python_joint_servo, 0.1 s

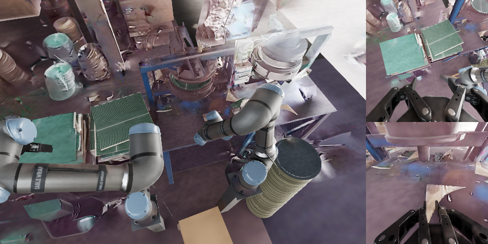R joints -53 -109 -131 -167 -67 203, 490 -243 -2, 74 6 -67, 8 -100 0, 28. L joints -6 -76 -77 -121 72 102, 247 608 515, 30 -10 -95, -30 -95 0, 88. Camera -231 138 1261, 52 -13 -85, -26 -97 0
right.servo_j([-0.925, -1.906, -2.282, -2.917, -1.162, 3.541])
right.gripper.move(0.028)
left.servo_j([-0.105, -1.318, -1.343, -2.120, 1.261, 1.773])
left.gripper.move(0.088)

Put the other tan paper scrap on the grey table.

right.servo_j([-0.854, -1.883, -2.328, -2.923, -1.105, 3.611])
left.gripper.move(0.087)
